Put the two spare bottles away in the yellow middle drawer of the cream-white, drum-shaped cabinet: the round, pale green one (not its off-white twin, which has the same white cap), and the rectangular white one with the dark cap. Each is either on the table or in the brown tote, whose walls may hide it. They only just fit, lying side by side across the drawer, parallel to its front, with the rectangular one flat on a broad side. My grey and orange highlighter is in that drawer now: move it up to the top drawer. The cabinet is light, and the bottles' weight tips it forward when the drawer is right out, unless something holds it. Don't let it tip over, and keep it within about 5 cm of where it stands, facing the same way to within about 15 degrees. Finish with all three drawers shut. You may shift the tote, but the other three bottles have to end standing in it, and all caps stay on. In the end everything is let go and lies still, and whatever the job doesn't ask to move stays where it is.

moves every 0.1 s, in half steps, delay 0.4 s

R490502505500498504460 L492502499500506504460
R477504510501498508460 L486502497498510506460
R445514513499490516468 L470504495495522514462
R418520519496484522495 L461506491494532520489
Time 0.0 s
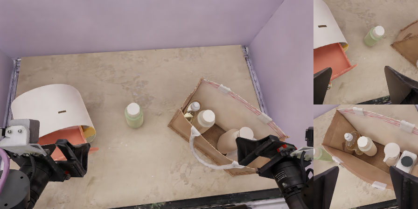C569 R569624275500548588594529484089 L452624273516550585597475497089

R386524523495480530500 L457506486492544523493
R363526527495480536500 L465502481494554526500
R346526523495480540500 L472498478494560526500
R340522521496482544500 L478494478496564524500
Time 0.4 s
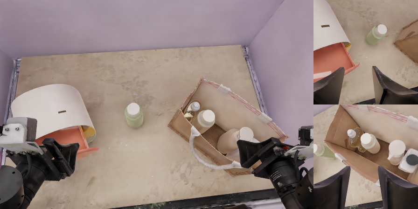C569 R564626275494550587594532488048 L449625273516553583597477496044

R340514517496486544500 L478494478496566524500
R338508513498488546500 L478496478494566524500
R333502506498488546500 L488494479496560520500
R329502500496486548500 L498494480499554516500
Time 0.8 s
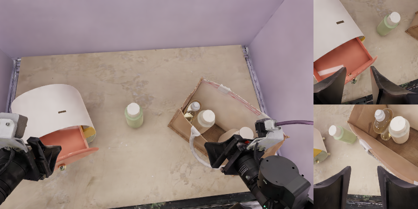C569 R542634275472555579590544501047 L439627272521560577598487484040

R328498494496486550500 L510494481501542508500
R326498487494484550500 L513490485504528504500
R323500479492482551500 L513486491506520501500
R322496473492480551500 L512484495506512499500
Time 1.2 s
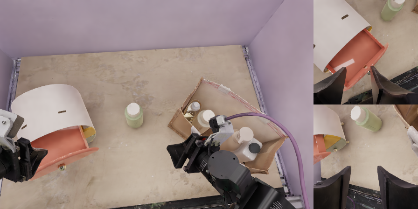C569 R517643274454556569582557508047 L432628271529567568593495464040

R322494469491480553500 L510484497506510497500
R324492467493482554500 L510482499506508497500
R324486463493482556500 L508484501506506497500
R325480461495482558500 L506490501
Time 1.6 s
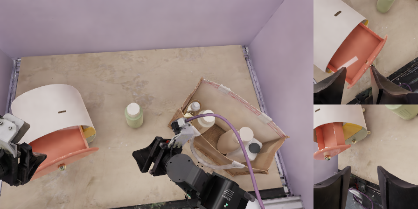C569 R492649271439552560571570511047 L432629269534570563589498454040

R331478462495482558500
R337470462495482558500
R357450482499490554500
R376432498502496548500
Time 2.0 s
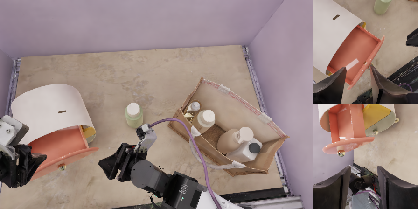C569 R467656265426544550557581513047 L433627269537567564587498451040

R407422526507502541500
R432426546507506533500
R449436576510512525500
R457438603512520521500
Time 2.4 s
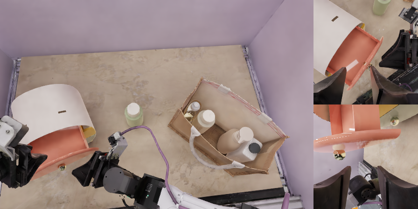C569 R446666260417536542545589512047 L433627269538567564587498450040

R462440621512524519500
R469446630513526515500
R468450616513522513500
R465452605515520511500
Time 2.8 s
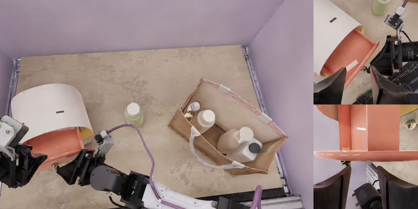C569 R436665262414530541538592512047 L433627269538567564587498450040

R472454594513518511500
R479456587513518511500
R490454565513516511500
R496454552511514509500
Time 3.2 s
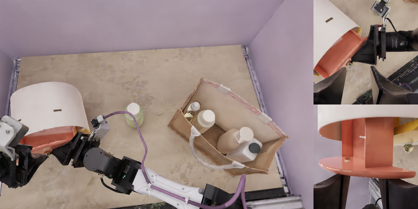C569 R430664276416527548537592511047 L433627269538567564587498450040

R507452509509508511500
R516450473507502511500
R538460451505502514500
R560466433503502516500
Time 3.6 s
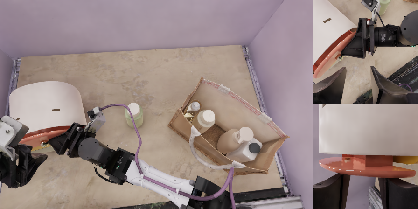C569 R427664283418526550537592512047 L433627269538567564587498450040

R546486450498502528500
R526506478495504540500
R486512521496506546500
R458522541496506544500
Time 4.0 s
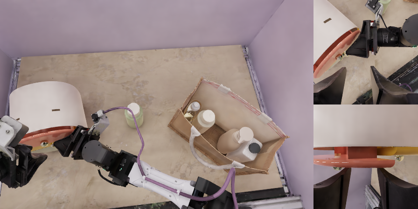C569 R431670280419530550540591510047 L433627269538567564587498450040

R444510547501504536500
R442476547503504532500
R451430536507502533500
R461410529509502531500
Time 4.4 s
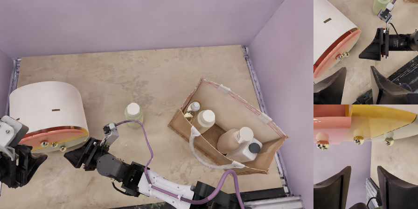C569 R435678274417525549532595506047 L433627269538567564587498450040

R478424520508500523500
R487450517507500517500
R491462515505500512500
R489462513505500512500
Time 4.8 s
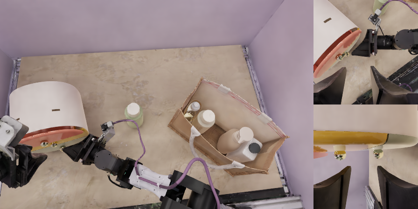C569 R429685279416521551526597504047 L433627269538567564587498450040

R489462511505500512500
R489462511505500512500
R491464509505500512500
R493476507503500508500
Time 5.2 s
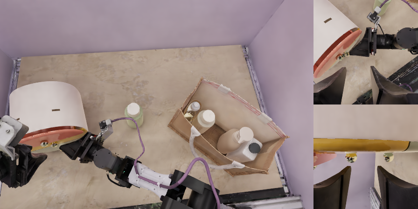C569 R428682280416517551523597505047 L433627269538567564587498450040

R498490504
hold
R500504498
R500504498
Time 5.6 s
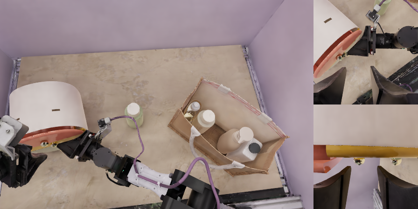C569 R427678281415512551518598506047 L433627269538567564587498450040

hold
hold
hold
R500504498
R500504498
hold
hold
R500504498
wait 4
R492504499498506504494
R484504499495510508494
R470502499495516516495
R460496499494522524500
R456484500496524528500
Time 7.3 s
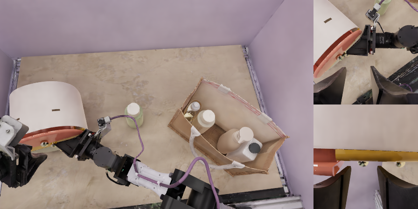C569 R427677282415511551517598507046 L433627269538567564587498450040

R461476509496524528500
R475476516498518520500
R488478523499514514500
R498480524501512510500
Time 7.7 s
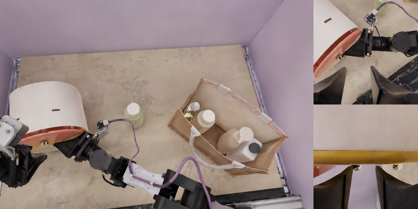C569 R424680282417511555515599503041 L433627269538567564587498450040

R501482516501508508500
R501482512501506506500
R501484510501506506500
R501484510502506504500
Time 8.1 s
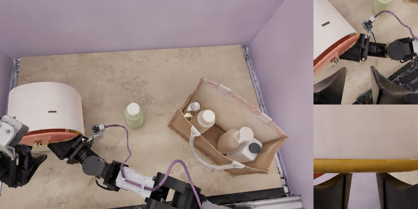C569 R418680281420504560506600501041 L433627269538567564587498450040

R501484510502506504500
R501484508502504504500
R499486506
R500490504
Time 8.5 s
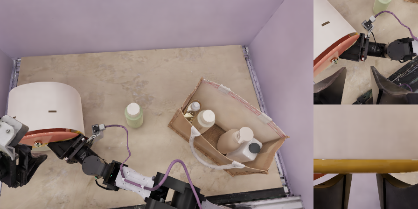C569 R418680282421504561505600501041 L433627269538567564587498450040

R500492502
R500494502
hold
hold
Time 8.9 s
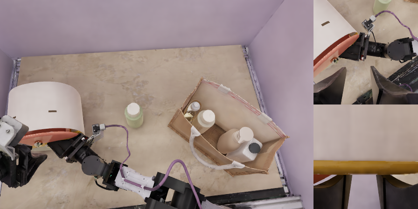C569 R418679283422503563504600501041 L433627269538567564587498450040

hold
R502502498500508502500
R504502494498516504500
R505502490497528508500
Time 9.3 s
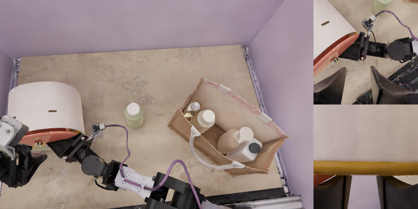C569 R418677283422502563503600501041 L433627269538567564587498450040

R508504495495542510500
R499506492495546510500
R489508489493546509500
R485510491493540507500
R489514493494536503500
R498520498494526498500
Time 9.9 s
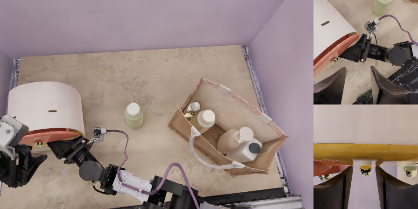C569 R418677283430499572499600500041 L433627269538567564587498450040

R502520498497516494500
R504520498497508492500
R502520496497504492500
R501520494497502494500
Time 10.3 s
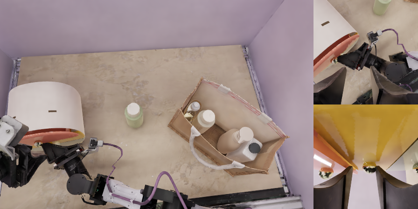C569 R415675281444495583492600500041 L433627269538567564587498450040

R499520494497502492500
R497518492499500492500
R497518492499500494500
R497512492
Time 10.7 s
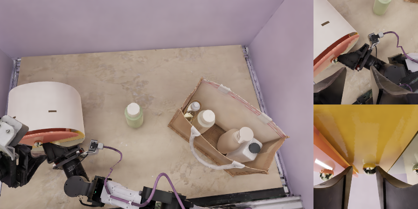C569 R416675282449496586491600500041 L433627269538567564587498450040

R497510494
R498508498
R500506500
hold
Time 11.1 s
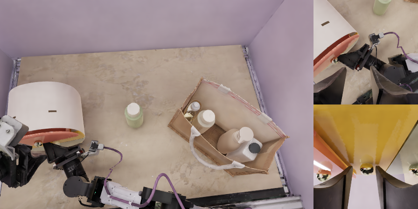C569 R416676282450497586493600499041 L433627269538567564587498450040

hold
hold
hold
hold
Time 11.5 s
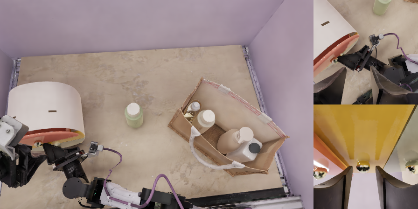C569 R415678281449498586495600499041 L433627269538567564587498450040

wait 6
R500496504
R499496508
R499494512
R499494514502502502500
R497494510
R497498508
R499502506
R501502506
R501500506
R501500506
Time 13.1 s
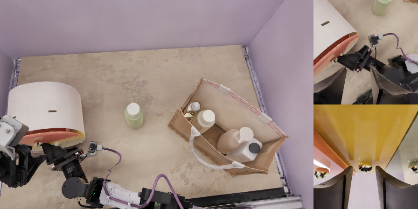C569 R415677281449498586493600499041 L433627269538567564587498450040

R501498506
R501498506
R502498504
hold
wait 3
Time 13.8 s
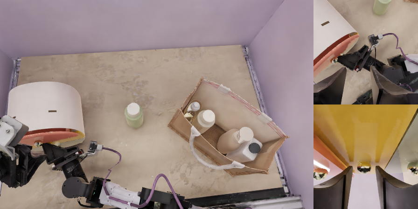C569 R415677282449497586494600499041 L433627269538567564587498450040

R498500498498498500460
R498500500498498500460
R498500500498498500474
R500500500498498502479
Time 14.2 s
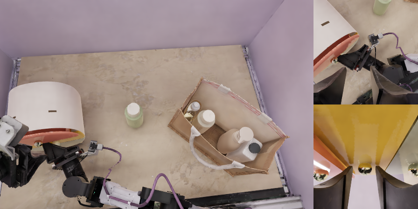C569 R415677282450497586494600500041 L433627269538567564587498450040

R500498500498500502479
R500500500500500502479
hold
R500504502
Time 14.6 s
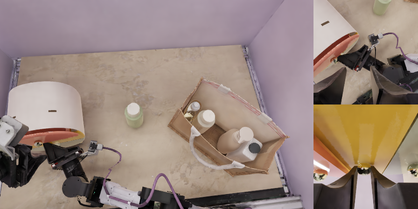C569 R415677282450497586494600500023 L433627269538567564587498450040

R504502494
R507504489
R514504477
R519504465
R527502460500496500490
R537504461498494498490
R545504470499488494490
R550504482499484494490
R551504490501480494490
R552504500501478494490
